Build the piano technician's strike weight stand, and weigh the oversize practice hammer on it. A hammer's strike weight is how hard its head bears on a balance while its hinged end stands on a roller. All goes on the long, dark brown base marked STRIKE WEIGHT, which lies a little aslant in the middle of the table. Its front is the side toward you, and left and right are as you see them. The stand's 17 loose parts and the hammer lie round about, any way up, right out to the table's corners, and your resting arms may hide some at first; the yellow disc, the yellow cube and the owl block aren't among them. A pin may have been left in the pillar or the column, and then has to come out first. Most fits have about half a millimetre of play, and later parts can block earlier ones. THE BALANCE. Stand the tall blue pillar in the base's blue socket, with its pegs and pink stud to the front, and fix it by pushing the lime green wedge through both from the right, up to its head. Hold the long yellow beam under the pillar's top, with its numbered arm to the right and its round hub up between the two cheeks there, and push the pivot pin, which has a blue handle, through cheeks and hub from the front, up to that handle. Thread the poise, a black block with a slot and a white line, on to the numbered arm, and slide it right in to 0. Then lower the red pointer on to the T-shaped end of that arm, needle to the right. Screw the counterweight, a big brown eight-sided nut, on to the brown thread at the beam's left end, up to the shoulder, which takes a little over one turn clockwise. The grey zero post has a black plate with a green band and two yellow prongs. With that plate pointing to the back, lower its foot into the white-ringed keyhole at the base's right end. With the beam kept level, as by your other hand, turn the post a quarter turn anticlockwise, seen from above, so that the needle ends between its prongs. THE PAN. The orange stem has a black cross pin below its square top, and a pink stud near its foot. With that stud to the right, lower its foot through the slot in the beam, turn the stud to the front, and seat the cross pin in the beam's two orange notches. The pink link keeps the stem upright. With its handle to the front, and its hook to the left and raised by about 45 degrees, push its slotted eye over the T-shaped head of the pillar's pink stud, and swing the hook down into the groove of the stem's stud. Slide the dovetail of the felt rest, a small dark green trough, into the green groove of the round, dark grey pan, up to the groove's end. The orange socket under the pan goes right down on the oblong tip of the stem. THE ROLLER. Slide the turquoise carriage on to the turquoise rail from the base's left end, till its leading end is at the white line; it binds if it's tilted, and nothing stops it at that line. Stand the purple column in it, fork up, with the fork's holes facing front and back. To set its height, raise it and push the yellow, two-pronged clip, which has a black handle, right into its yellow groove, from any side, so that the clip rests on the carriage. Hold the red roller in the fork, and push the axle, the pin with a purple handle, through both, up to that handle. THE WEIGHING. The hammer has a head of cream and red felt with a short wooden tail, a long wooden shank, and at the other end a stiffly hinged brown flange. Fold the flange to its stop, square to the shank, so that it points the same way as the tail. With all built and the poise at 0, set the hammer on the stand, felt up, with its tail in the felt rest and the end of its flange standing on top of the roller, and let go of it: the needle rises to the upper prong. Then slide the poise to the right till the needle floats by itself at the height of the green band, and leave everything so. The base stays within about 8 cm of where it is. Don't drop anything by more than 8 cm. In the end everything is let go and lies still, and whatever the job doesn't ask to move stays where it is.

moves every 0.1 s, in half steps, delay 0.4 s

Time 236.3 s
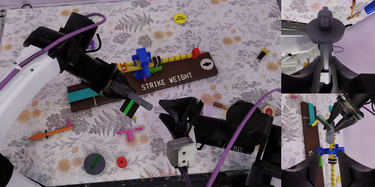C565 R509639306408527527494419559034 L493657320558581495553467578016

R475506514
R468506517
R467502515
R471496512
R475488508503498506500
R477480506503498508500
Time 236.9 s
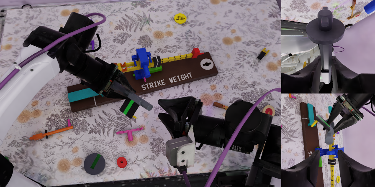C565 R508640307408527527494419559034 L493657319558581495553467578016

R477484506503498506500
R477490506
R479488506
R481486506
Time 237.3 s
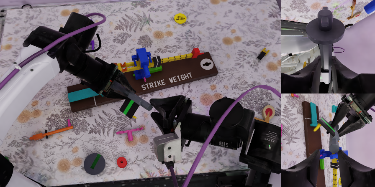C565 R504643309408529527492420560034 L493657319558581495554467578016

R486484505
R490482503
R492480501
R492482499
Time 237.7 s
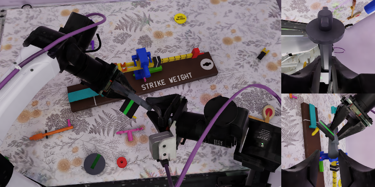C565 R501644310408529527492420560034 L493657319558581495554466578016

R494482499
R494484499
R496484500502500504466
R498486500502500504466
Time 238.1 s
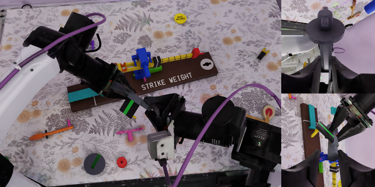C565 R500644310408528527493420559034 L493657319558581495554466578016

R500492500500500502479
R500496500500500500485
R500496500500500500485
R500496500500500502485
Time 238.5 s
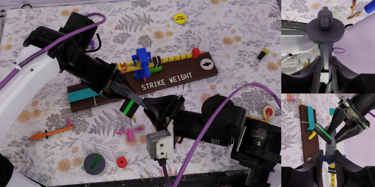C565 R500642310408527527493419559019 L493657319558581495554466577016

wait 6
L500500500500500500515
L500500500500500500515
L500500500500500500514
hold
hold
hold
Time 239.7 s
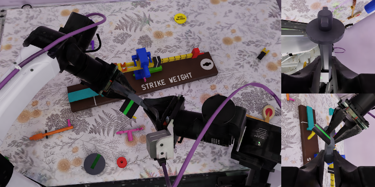C565 R500642310408527527493419559016 L493657319558581495554466577022

L490488501
L478474500
L466458501
L454450496
L459458488496504504500
L465470483494506503500
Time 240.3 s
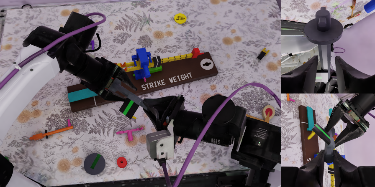C565 R500642310407527527494419559016 L493656320558581496553466577030

L478490478492506503500
L486504481490506503500
L491510485492506503500
L495508490494504501500
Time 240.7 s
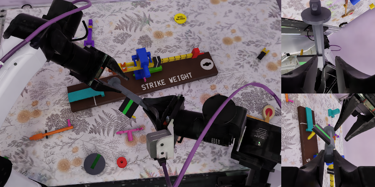C565 R500641310407526527494419559016 L488647322559581500551463577030

L495508492494504501500
L497508494494504501500
R500504498 L497508494
R500504498 L498508498
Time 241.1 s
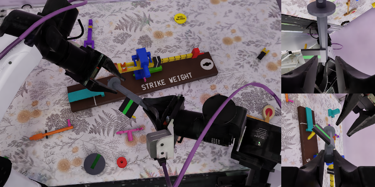C565 R500641310407526527494419559016 L486646321558581498552464577030

R500504500 L498504498
R500504500
R500504500
R500504500
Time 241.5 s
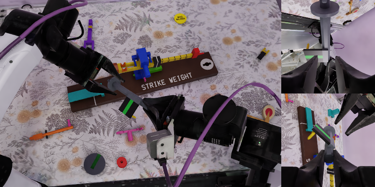C565 R500641310407526527495419559016 L486646320558581495554466577030

R502504500
R514498505496506500490 L488484503
R527492510492512503490 L476468502
R543486516487518507490 L481486516526514504500
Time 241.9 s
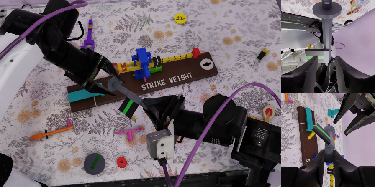C565 R500641310407526527495419559016 L486647320558581494554467577030

R551480518485522509490 L492516525547530510500
R558482525483528509490 L510550529567542516500
R560488527481530508490 L521568540581548519500
R562488527479532508490 L523570540583544519500
R564486530477534510490 L522554544583538515500
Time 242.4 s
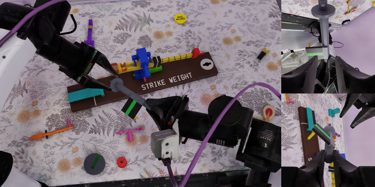C565 R502640310407524528498421561016 L483643322558581498555463575030

R570484530475538512490 L520536546581532511500
R572480530475540514490 L520528544577528511500
R576480531473542516490 L523522540575526511500
R577480533472544518490 L525520538572524508500
